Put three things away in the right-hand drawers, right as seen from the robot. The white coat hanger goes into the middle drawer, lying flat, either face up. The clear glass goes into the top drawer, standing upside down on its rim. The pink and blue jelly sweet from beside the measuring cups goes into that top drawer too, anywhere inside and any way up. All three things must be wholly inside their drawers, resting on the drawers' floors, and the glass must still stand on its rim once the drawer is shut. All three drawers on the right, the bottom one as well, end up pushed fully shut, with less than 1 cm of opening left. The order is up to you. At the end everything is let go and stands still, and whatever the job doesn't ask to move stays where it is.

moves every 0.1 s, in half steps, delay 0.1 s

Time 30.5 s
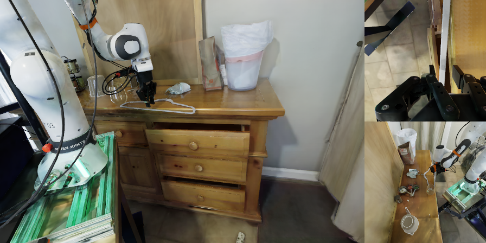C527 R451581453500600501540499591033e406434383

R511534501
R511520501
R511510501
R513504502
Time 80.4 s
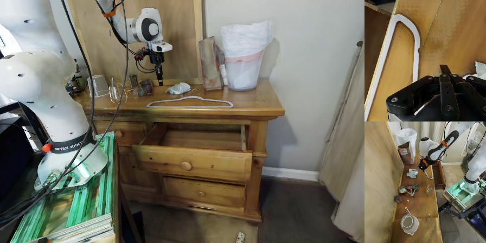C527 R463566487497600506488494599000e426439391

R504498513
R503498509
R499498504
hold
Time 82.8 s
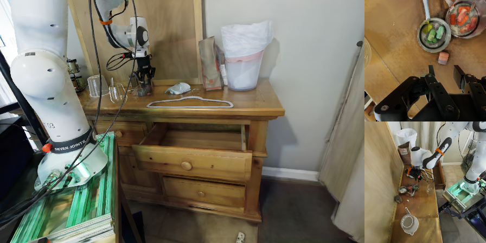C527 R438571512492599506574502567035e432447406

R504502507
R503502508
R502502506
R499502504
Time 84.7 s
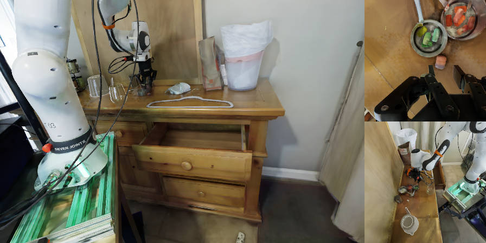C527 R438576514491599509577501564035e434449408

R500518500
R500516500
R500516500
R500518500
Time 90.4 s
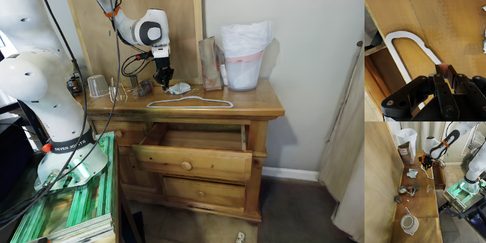C527 R472569473496599511561494579015e419436388

R612466368511468484490
R612468373511468484490
R612470373512468485490
R611470377510468486490
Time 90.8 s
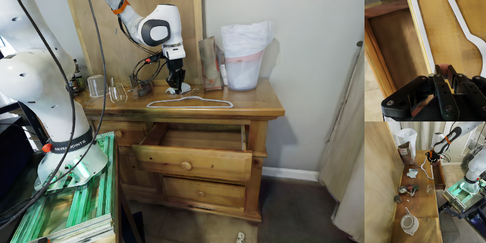C527 R489568451500599514549488586015e415435384

R614470378512468485490
R613474383512468485490
R614480387513468487490
R609502403515472487490
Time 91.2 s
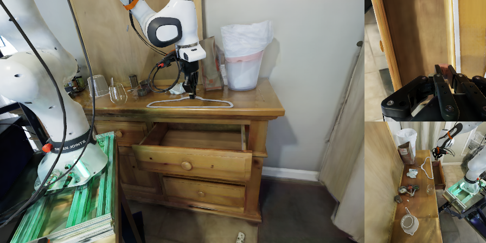C527 R505568429503599516536484592015e417435380

R608526420517476488490
R601562443520484491490
R598590459521488493490
R590608479521492493490
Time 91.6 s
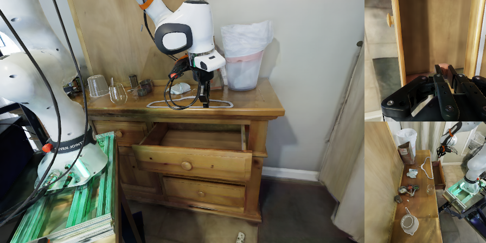C527 R517573413506597522528477593015e426437377

R584618491519492494490
R571616510515494493490
R561612526511494494490
R554604541508496493490
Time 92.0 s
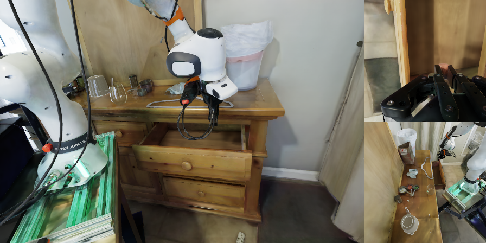C527 R523592409506596528526471592015e444444376

R550596549508496493490
R549586553506496494490
R549576553506496494490
R552570555506498494490
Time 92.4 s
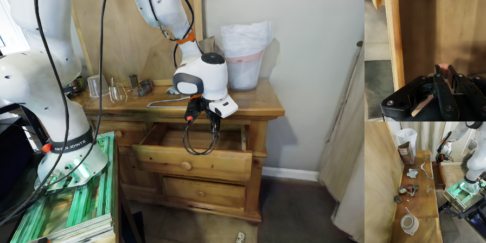C527 R525608413506595529525470592015e458455376

R550564557504498494490
R549564560504498492490
R550564562504498492490
R547566560502498493490
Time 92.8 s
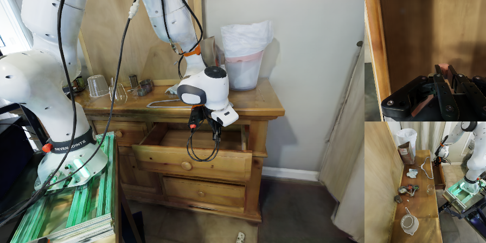C527 R527619419506595530525469592015e467464377

R547566558503498495490
R546568550503498495490
R545570542502498493490
R545572534500500494490
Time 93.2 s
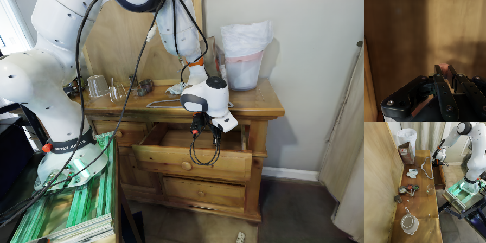C527 R528629426505595531525468592015e473474380

R541574529500498494490
R540562525500498494490
R540552520500496494490
R539538517499496492490
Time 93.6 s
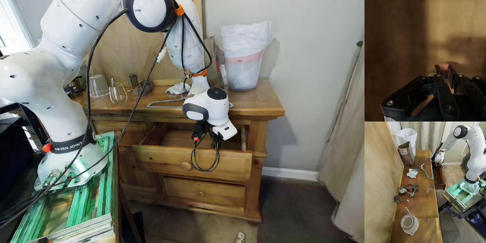C527 R529639429506595532527468591015e478483382

R539530515499494492490
R536516513499494492490
R533506512499494492490
R533498510499494492490
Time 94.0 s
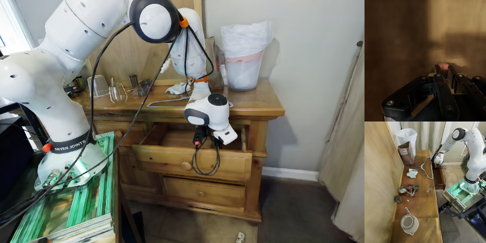C527 R530645430506595532527468591015e480488382

R531496511499494492490
R528496510500494494490
R528498510500494494490
R524498509498494494490
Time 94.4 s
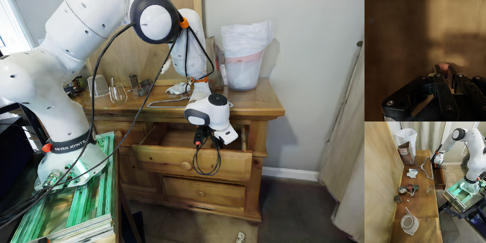C527 R531644430507595532526467591015e480489382

R516502505
R508504499
R501504497
R498504494
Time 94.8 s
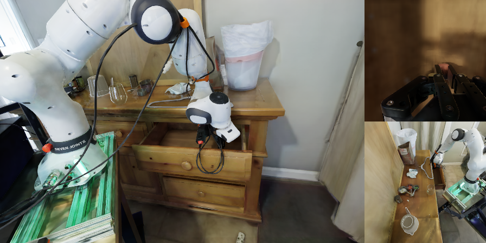C527 R534644432509594532523467592015e480489384

R498504494
R497502492
R497502491
R497502491
R497500491501500502520
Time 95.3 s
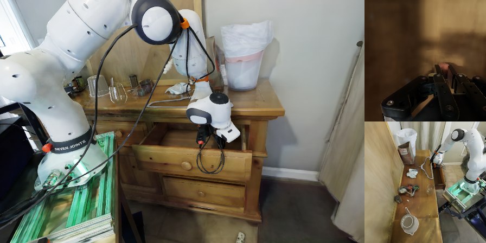C527 R534644432509594532523467592015e480489384

R497498491501500502520
R497498492501500502520
R496498493501500502511
R494472487
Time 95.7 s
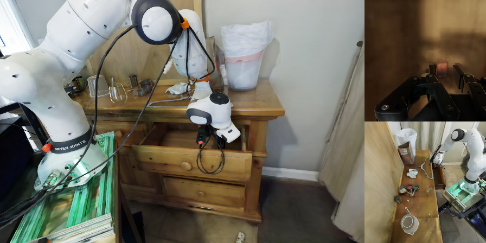C527 R534644432509595531523467592034e480489384

R491448480
R489422472
R484402470
R476386466
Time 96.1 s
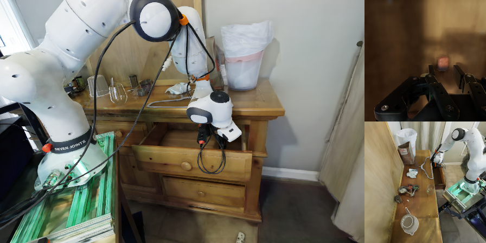C527 R536641429510595531523468592035e479486383

R469380462
R462378456
R457378451
R453378448
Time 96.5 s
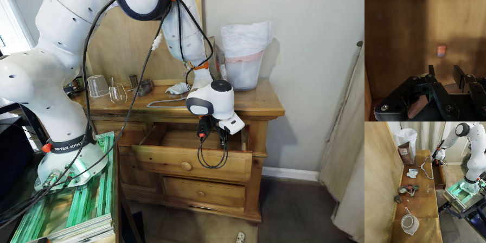C527 R536629423510595531523468592035e474475380

R451378449
R452372450
R453364454
R456346462
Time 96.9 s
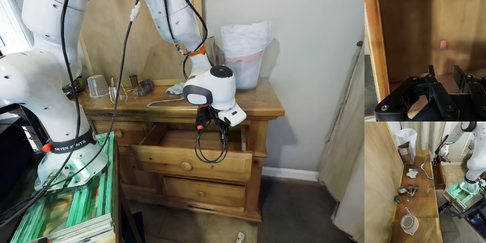C527 R534614415510595531524468592035e466462375

R456330468
R444324483499498509500
R429326494497500516500
R401342518491500530515
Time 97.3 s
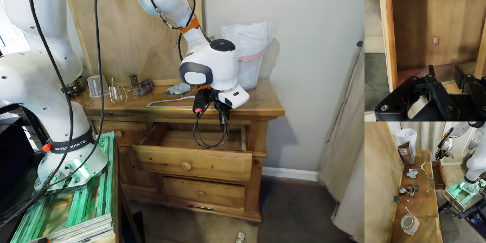C527 R533593412508594533522466591035e451449374

R380358538486500540515
R359376559483500550525
R351386572481498557515
R351396579481498559526
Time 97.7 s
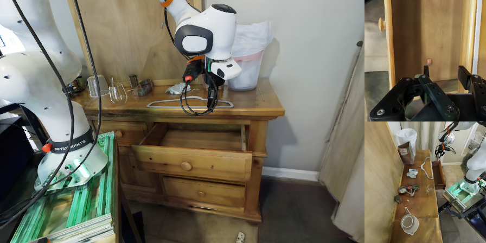C527 R518573419487595530526474593054e435440376

R356404581482498561518
R357416583484500560522
R357428583486500559513
R355440586490500560512
